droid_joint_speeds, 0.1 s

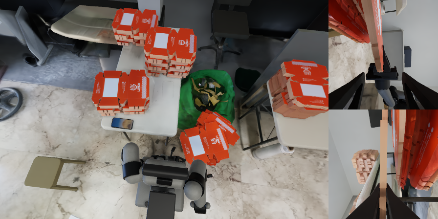R joints 51 27 10 -73 102 17 -75, 144 -305 -181, 99 -7 8, 9 11 -99, 6. L joints 11 20 -56 -67 59 13 -44, 146 -160 -159, 8 -99 -10, -11 -11 99, 54. Camera -35 14 1244, 41 2 -91, 10 -99 2

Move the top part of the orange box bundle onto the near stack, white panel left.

[-0.02, 0.01, -0.03, 0.03, 0.01, -0.01, -0.02, 1.00, 0.01, 0.01, 0.00, -0.01, 0.00, 0.00, 0.00, 0.39]
